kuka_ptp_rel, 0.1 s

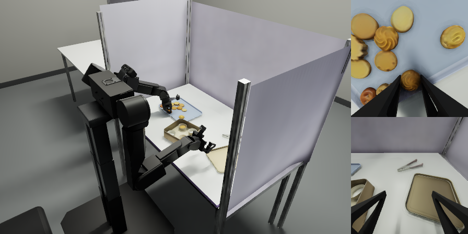R joints 4 5 -1 -105 -5 -1 31, 446 -225 106, 94 0 -35, 0 -100 0, 99. L joints 49 -40 -69 64 63 -7 -54, 525 283 18, 24 -14 -96, -50 -86 0, 40. Camera -396 -1059 1075, 49 67 -56, 81 -59 0

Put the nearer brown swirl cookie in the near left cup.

L: PTP_REL {A1 0.38, A2 -0.10, A3 0.21, A4 0.45, A5 0.18, A6 0.14, A7 -0.49}
L: GRIP(37.1)
